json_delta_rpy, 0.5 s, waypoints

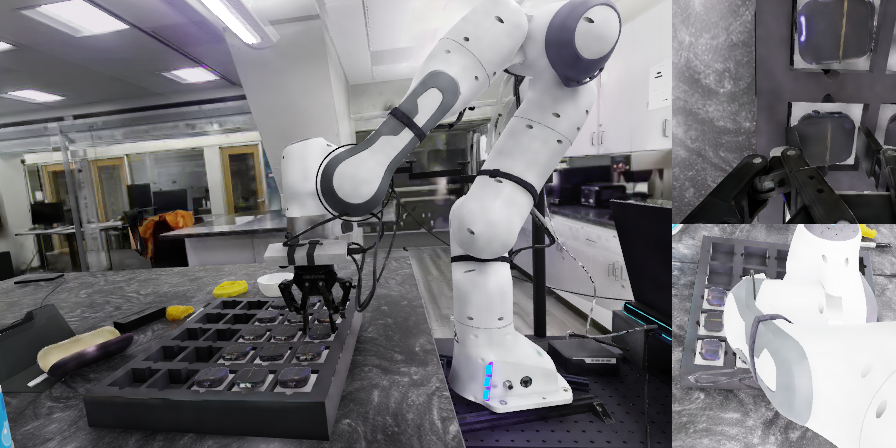R 319 75 68, 0 0 -100, 100 -5 0, 44. Camera 197 733 349, 11 -99 -13, -99 -10 -8

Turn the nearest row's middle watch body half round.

{"arm": {"position": {"x": 0.4, "y": -2.0, "z": 23.4}, "rotation": {"roll": 0.1, "pitch": 0.6, "yaw": 4.1}, "grip": 0.37}}
